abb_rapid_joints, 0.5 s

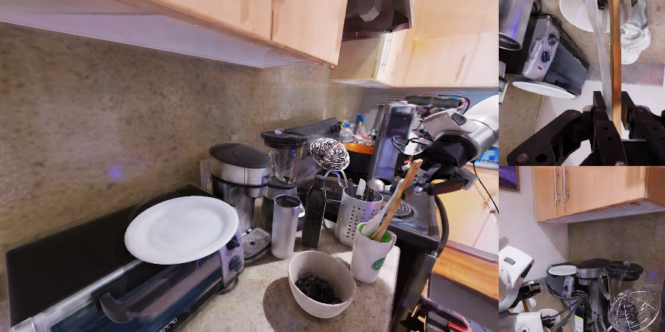R joints 11 -62 -53 -164 15 121 -107, 327 -37 290, 41 74 -53, -91 37 -19, 17. Camera 318 493 486, 62 -71 -34, -75 -66 2
MoveAbsJ [10.7,-62.0,-52.9,-163.7,14.8,121.3,-107.2], vmax, fine, tool0;
g_MoveTo 16.8;

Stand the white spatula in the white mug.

MoveAbsJ [10.1,-59.3,-56.3,-167.4,13.1,126.1,-112.4], vmax, fine, tool0;
g_MoveTo 0.2;
